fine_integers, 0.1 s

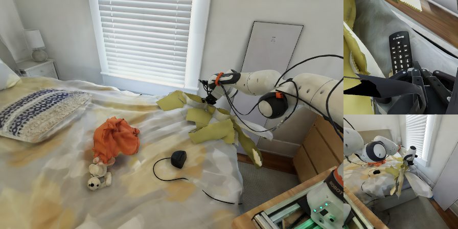R 859 -42 27, 38 29 -88, -2 -95 -32, 0. Camera -68 646 712, 75 -35 -56, -40 -91 4
85861,-4228,2736,-27666,1193,-5455,0

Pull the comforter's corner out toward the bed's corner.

85479,-6665,4315,-27685,1456,-6094,5
